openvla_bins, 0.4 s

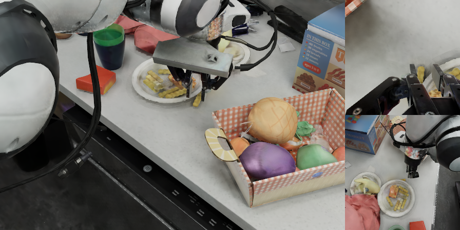R 51 -48 900, 0 67 75, -95 -23 20, 27. Camera 632, 0 -74 -67

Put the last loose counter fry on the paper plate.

127 142 140 127 128 128 80
